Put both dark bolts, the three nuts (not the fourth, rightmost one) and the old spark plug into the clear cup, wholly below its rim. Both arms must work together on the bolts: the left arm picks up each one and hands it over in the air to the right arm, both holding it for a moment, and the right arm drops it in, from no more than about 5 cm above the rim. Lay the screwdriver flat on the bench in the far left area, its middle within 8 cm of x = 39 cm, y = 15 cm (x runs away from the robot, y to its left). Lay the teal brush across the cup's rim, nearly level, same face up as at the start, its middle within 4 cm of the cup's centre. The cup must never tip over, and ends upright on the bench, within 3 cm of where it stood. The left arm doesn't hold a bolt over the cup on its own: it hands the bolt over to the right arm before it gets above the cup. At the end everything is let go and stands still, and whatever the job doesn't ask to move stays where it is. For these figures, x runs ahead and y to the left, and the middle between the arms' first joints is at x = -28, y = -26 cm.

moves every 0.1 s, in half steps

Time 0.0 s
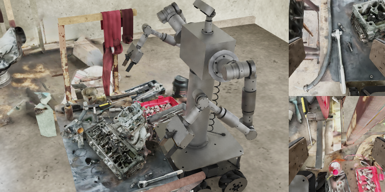C534 R466779749448584482468500595078e582759787 L519774535443580483471500596078e631770565

R493516478503498503460
R487532457506498506460 L497496497
R477546426513496507472 L497496497
R467556406517494506488 L499496497
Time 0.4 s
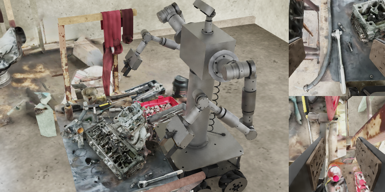C534 R462787738445583488466492594034e580762781 L519774535443580483471500596078e631770565

R458552390518492504495
R452550396519492500500
R444546393518490498500
R442546395517490495500
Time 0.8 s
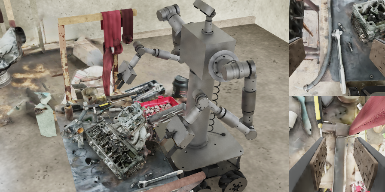C534 R451799716447584496460479589032e562771766 L519774535443580483471500596078e631770565

R435544407512488491500
R432548423509486486500
R438546447504490489500
R449544465499492491500
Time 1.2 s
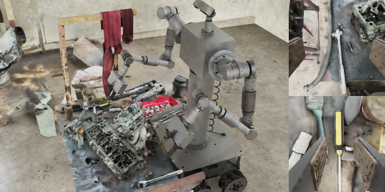C534 R438810700455589495450480584031e543774755 L519774535443580483471500596078e631770565

R467542484500494494500
R482534496
R494516500
R499504502
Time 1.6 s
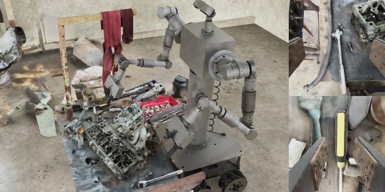C534 R434816700457590494449481584031e539774755 L519774535443580483471500596078e631770565

hold
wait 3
R495516502
R492530506
R492530506
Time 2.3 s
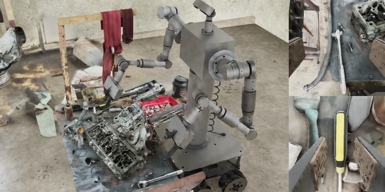C534 R433819700456590494449480583031e539774755 L519774535443580483471500596078e631770565

R492528504
R495520502
R497514501
R497510501
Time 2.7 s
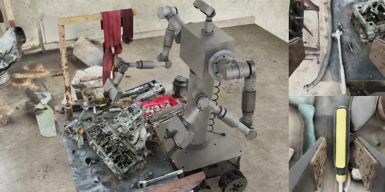C534 R432823700456590494448480583031e539774756 L519774535443580483471500596078e631770565

R497506501
hold
hold
hold
hold
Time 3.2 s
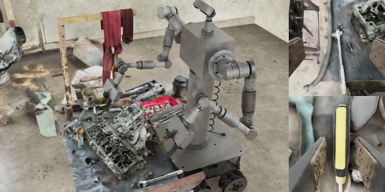C534 R432823700456590494448480583031e539774756 L519774535443580483471500596078e631770565

R500500500500502500469 L500500500500500500460
R500500500500502500469 L500500500500500500460
R500502500500500500482 L500500500500500500480
R500500500500500500483
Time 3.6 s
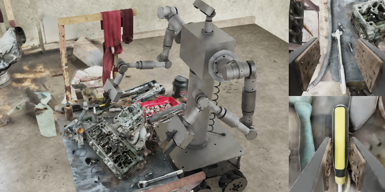C534 R432824700456590495449480584018e539774756 L519774535443580483471500596040e631770565

R502500501500500500483
hold
hold
hold
R501480498 L488496523499510497500
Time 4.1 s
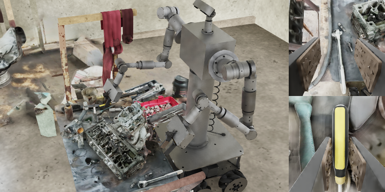C534 R432823700456590495449480584018e539774756 L519773536443580483472500596039e630770564

R503460497 L474490544496520494500
R520448486504486501490 L462478572492532493500
R534438470507474505490 L455470592489540494500
R550446460509466505490 L458464602489542496500
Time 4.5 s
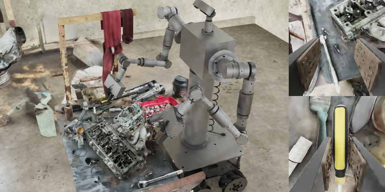C534 R437812696455589492439476575018e539774757 L511769552444582492496507600039e616772558

R559458457511460506490 L465462604488540498500
R564464457510458508490 L471458606487540500500
R566466457509458510490 L476456606487540502500
R566468456507456511490 L481456608486542504500
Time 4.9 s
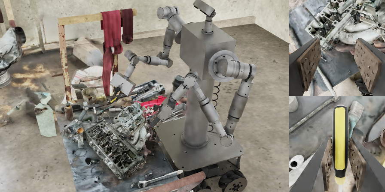C534 R451803686453587483420467550018e541775762 L505761575444583501526517595039e598772555

R567470454507456511490 L484458611487542506500
R566468457507458511490 L488470612488542509500
R568468456506458513490 L492478614490544511500
R566468456504458512490 L498490614490544516500
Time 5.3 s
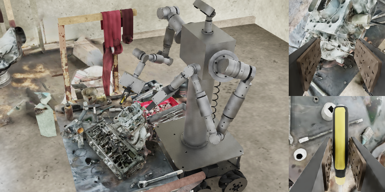C534 R466796676453584472412457520018e542775768 L503754600440579514554527580039e587770555

R568468456504456512490 L502498615491546518500
R566470457504458514490 L510514610494548517500
R566470457502458513490 L512522606495548520500
R558472461500462511490 L507544600496546522500
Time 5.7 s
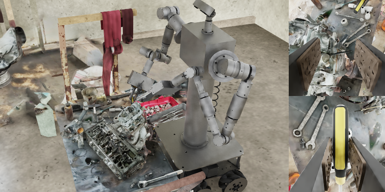C534 R481790667456580459415449491018e539775773 L504757625436569534573541554039e592769550

R552474465499468510490 L501564587496544522500
R543478473499474508490 L497576575497538520500
R536484477499478508490 L492574571497534520500
R526488481498484506490 L486566559497524514500
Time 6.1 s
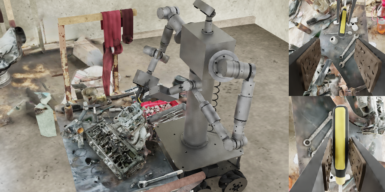C534 R490786661460577450421443476018e536774775 L503772642438561550578554532039e601766540

R519492490499488504490 L480554546499516508500
R510494495499494502490 L480538533501510504500
L479524522
L488510511
